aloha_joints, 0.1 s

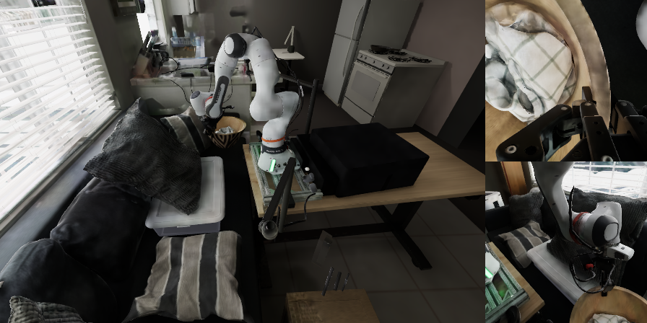R joints -66 34 16 -124 -59 146 41, 316 -433 292, -23 -25 -94, 61 71 -34, 15. Camera 253 974 1078, -8 -80 -59, -99 10 0
[-1.156, 0.596, 0.280, -2.162, -1.037, 2.551, 0.713, 0.17]

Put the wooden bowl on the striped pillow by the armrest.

[-1.094, 0.715, 0.210, -2.045, -1.054, 2.536, 0.786, 0.00]
